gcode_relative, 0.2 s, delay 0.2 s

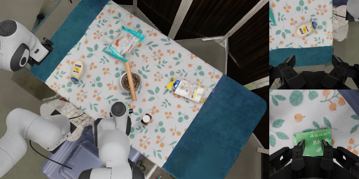R 299 4 33, -2 -1 -100, -76 64 1, 40. L 275 462 318, 0 0 -100, -100 0 0, 85. Camera 309 -86 1367, 11 9 -99, 64 -77 0

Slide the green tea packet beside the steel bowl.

T1 G91 G1 X0.5 Y0.5 Z-0.4 A0.0 B-0.1 C0.0 S39.7
